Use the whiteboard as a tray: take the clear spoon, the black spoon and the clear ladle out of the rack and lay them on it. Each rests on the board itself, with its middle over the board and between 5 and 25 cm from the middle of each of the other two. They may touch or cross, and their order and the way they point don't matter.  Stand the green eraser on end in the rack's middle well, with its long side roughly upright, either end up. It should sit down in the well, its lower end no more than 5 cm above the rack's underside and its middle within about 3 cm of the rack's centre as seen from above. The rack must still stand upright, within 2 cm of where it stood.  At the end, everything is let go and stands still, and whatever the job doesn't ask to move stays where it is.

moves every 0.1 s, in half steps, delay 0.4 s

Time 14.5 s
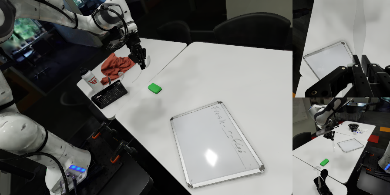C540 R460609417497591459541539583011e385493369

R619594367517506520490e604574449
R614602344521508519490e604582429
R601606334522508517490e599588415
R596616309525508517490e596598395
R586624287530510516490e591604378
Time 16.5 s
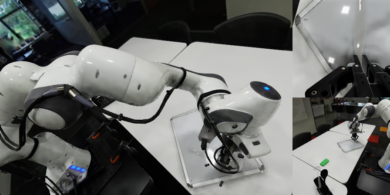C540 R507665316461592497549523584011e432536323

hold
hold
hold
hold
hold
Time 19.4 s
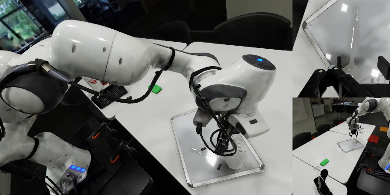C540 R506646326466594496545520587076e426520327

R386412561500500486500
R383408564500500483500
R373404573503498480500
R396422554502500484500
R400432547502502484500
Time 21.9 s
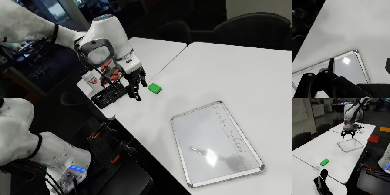C540 R446611382494600499530503595088e369473335

R425492532503502483500
R420492536503500483500
R432492525503502483500
R430492526503502483500
R432492527503502483500
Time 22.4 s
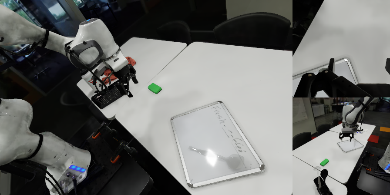C540 R434610393500600501527499596088e362472335

R426494533503500483500
R438494522503500483500
R439496523503500483500
R439496523502500482500
R435496530502500479500
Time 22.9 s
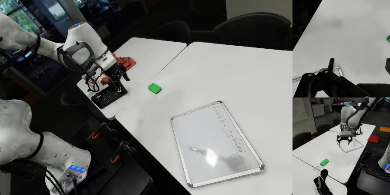C540 R422610404505600503524496597088e356472336

R447496518502500482500
R446500519502500482500
R449502522503498480500
R442504529502498479500
R453504521502498482500
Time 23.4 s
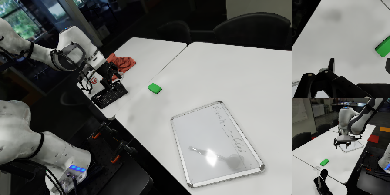C540 R409610415510599505520493598088e352472337

R452508525503498483500
R454510531503498483500
R449514542504498484500
R457514536504500487500
R454516542506500489500
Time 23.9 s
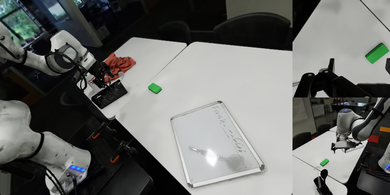C540 R398610424517598506516491598088e350472339

R451520545504498490500
R443524550503496489500
R453522538501498493500
R449524542501498493500
R447526546503498492500
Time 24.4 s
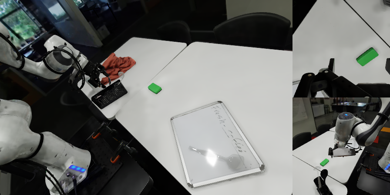C540 R388611433526596509512488598088e352473342

R436530552502498490500
R440528542501498493500
R437530545501496493500
R440530547503496492500
R437532550504496490500
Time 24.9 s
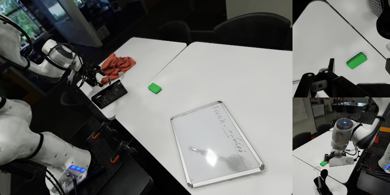C540 R378613443531594511509486599088e362475349

R444530543503496492500
R449530539501496493500
R457526533503496494500
R461524529503496494500
R467522524504496493500
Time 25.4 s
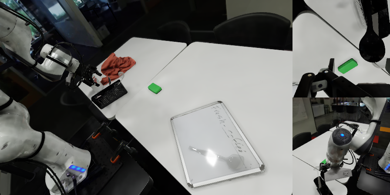C540 R367617453536593512505485599088e370480358

R471518519504496493500
R474514514503496494500
R477512511504496496500
R481510510504496496500
R483510508504496496500
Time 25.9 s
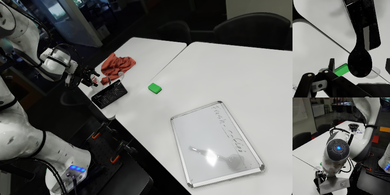C540 R361620459538591513503485599088e373485366

R482510507504496496500
R484508504504498496500
R486506500504498496500
R492506497504498496500e483496503
R493504496504498496500
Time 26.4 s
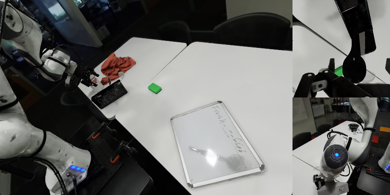C540 R358621462539591514502484599088e373488370

R494502494504498496500
R492500494506498497500
R493498493
R497500491
R500500492
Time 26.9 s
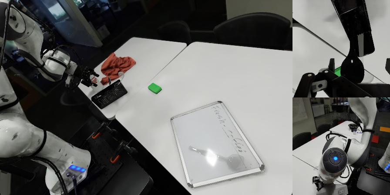C540 R357622463540591513502485599088e372489372

R503498492
R503494494
R503492494
R501492496
R501496499
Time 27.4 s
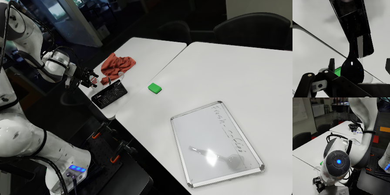C540 R356623463540590515501483598088e371488372

hold
hold
hold
hold
hold
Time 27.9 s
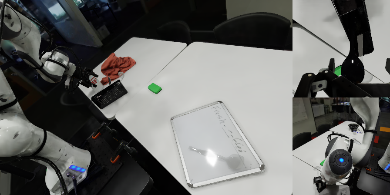C540 R356621462541590516501482598088e371487371

hold
R497504500
hold
R497504500
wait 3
R508524503499498501467
R518544504500498500467
R527560510503496500470
R530570513504496499481
R525570514504496499491
R520560517504496499500
R511542523504496499500
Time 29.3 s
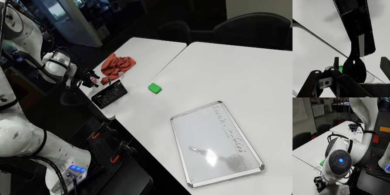C540 R359625462541590516501482598064e372489372

R510532527504496499500
R508526528504496499500
R508522526504496499500e493518521
R507518524e488514520
R505516523
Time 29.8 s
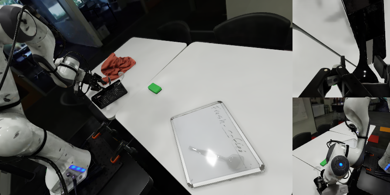C540 R363636462540590517499481598055e376494377

R505514523504498496500
R505516523504498496500
R507518524
R505514523
R504510521
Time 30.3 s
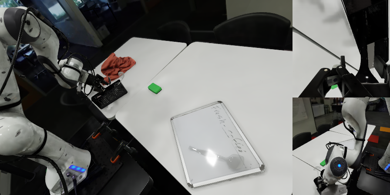C540 R365639463540590518499481598055e376496379

R503506520
R501502518
R498502516
R498502510
R500500506
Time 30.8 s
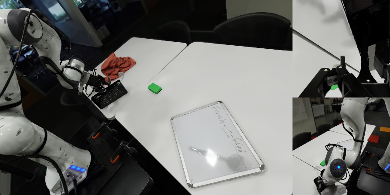C540 R366641464540590518499480598055e377498381

hold
hold
R503498497
hold
hold
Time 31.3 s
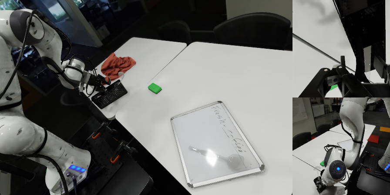C540 R365642466541589520498479598055e376499382

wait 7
R500500497500500500460
R500500497500500500460
R500500497500500500460
R500500497500500500460
R500500497500500500470
R500500497500500500480
R500500497500500500487
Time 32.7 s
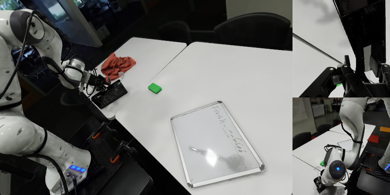C540 R366642466541589520498479598031e376499382

R500500497500500500487
R500500497500500500487
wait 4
R503480497
R504462496
R513426496
R520396495
R528370492
R534356486
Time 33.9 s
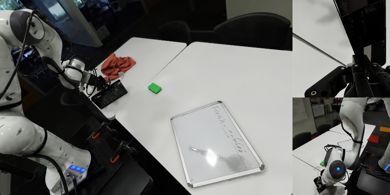C540 R366641466541589520498479598013e376497380

R540354478497498503490
R541356471497498508490
R546364458497502517490
R552368450498506524490
R539404459500504517490
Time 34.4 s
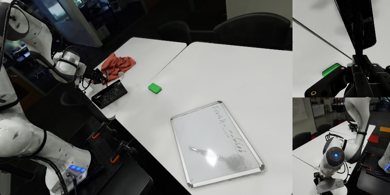C540 R371622465541589519500479598013e373488369

R524436476501500507490
R504466490
R489484500503494503490
R489488508504494504490
R491486511504496504490
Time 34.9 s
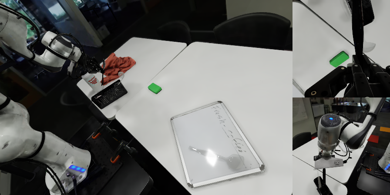C540 R380603458533593515508482598013e365477353

R497484511
R500486508
R500490506
R500496503
hold
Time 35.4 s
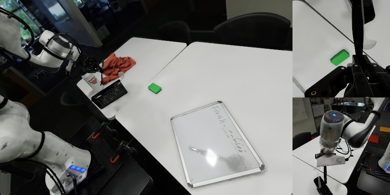C540 R379602457532593516506481598013e362475350

hold
hold
R507502501e507502504
R528502506496504504490e518506507
R562504509494508508490e537510515
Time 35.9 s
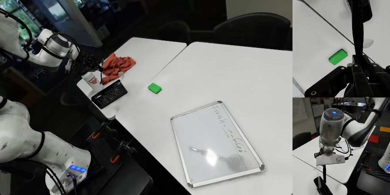C540 R379601458532593517506480598013e362475350

R605506513490512513490e561518522
R648514512487518518490e589528531
R685530504484522524490e616540538
R717548490481524529490e640554540
R739570467480526537490e658570539
R755590441480526542490e671584532
R679580457485518534490e633572527
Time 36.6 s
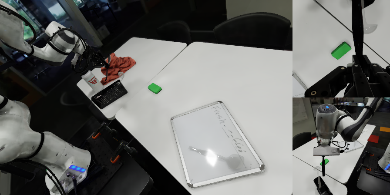C540 R399599457528595511515484598013e369477350

R682594434485518537490e634584520
R688608400485520539490e636596510
R717624353485522545490e644612496
R664602385490516535490e615594497
R661618359494516537490e618608486
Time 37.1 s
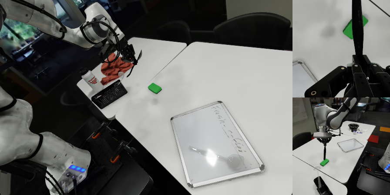C540 R443609445510599500532497595013e390486351

R646632335495516541490e616620479
R651646294498516544490e616634467
R609618346500510534490e591612476
R597626333502510531490e587622468
R577628324504508533490e577626464
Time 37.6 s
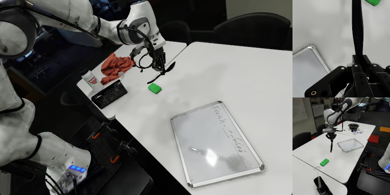C540 R477625416488599496543508590013e410499346

R569632299505508534490e573634457
R560634287508506531490e567640448
R543628298510506527490e557638447
R525616328510504524490e544628454
R510598364508500520490e534614466
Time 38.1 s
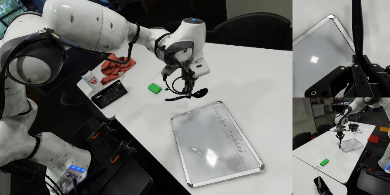C540 R498644378470595503548513587013e424516337

R503578402504498516490e524596482
R496558442500496511490e517574495
R495542474496496510490e511554506
R490530493494496508490
R489524500493498510490
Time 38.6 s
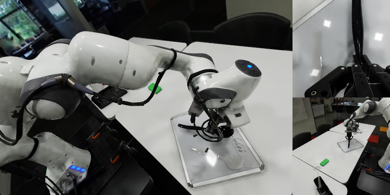C540 R505661342460591514550509586013e431531326

R486522500493498510490
R484524498493498510490
R484526496493498510490
R489526494493498507490
R494520494493500504490
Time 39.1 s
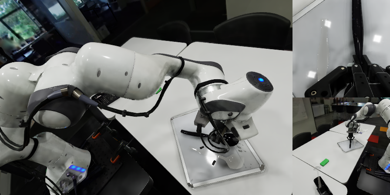C540 R506663340460590515550508586013e432536324

R499510496
R500502494
R500498494
R500498494
R500498497
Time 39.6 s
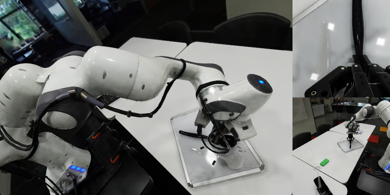C540 R504666340456589513548511587013e433539325

hold
hold
hold
R500498497500498500521
R499498499500498500521
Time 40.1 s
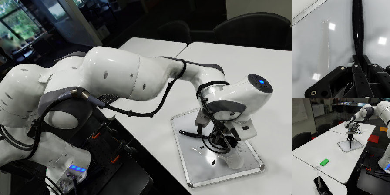C540 R504666340456589512549513586013e433540326

R500498500500498500520
R499498501500500500511
hold
hold
hold
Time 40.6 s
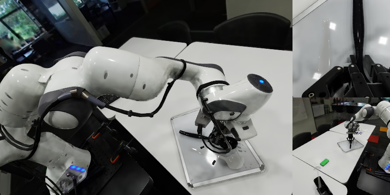C540 R504666339456589511549513586032e433540326

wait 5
R504468499
R509440497
R499404504501498499540
R484376513500498497540
R450374540500494492540
R416380563499492487540
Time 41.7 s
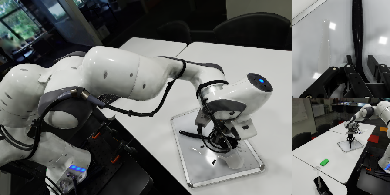C540 R505665339457589511549513586034e432537326

R393392579497488483532
R379400585496488479522
R373402579496488479512
R373402573495488477500
R376402568496488476500
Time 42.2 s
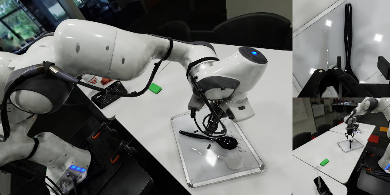C540 R503644348463592511547508588076e425519328

R382402565496490476500
R385402565496490473500
R389402564496490473500
R393402565496490473500
R396402565496490473500
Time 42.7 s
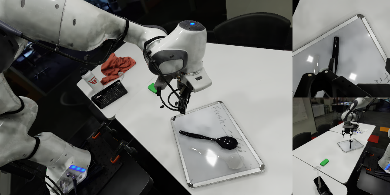C540 R485627367475596507540504592088e408495334

R399404565496490473500
R402404565499490473500
R404404565499490473500
R407404565499492473500
R410404565498492472500
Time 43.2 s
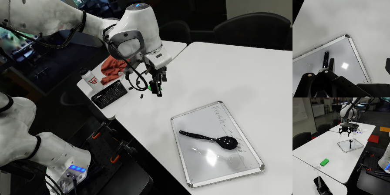C540 R467610384489599504533500595088e385479336

R413406568498492472500
R414406570499490473500
R414406570499490473500
R442434540500494480500
R467460512500498489500
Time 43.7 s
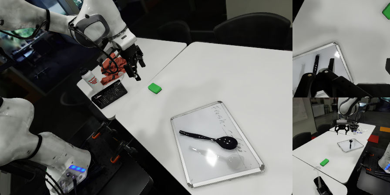C540 R450593401504600502525497597088e363473335

R490484490
R503496483
R504500487
R506500489
R506498492
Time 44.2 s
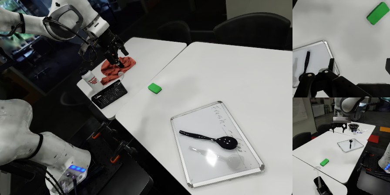C540 R438581411516599504519493598088e349471333

R503498494
hold
hold
hold
hold
